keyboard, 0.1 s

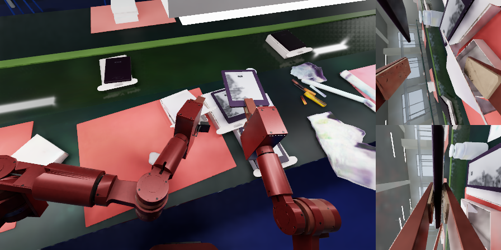R 183 369 283, -6 7 100, 2 100 -7, 8. L 43 419 293, 35 35 87, -12 94 -33, 74. Base. Head 0 60. Camera 560, 2 87 50, 100 -3 0

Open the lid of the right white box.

R> x8 L> a3 r11 w5
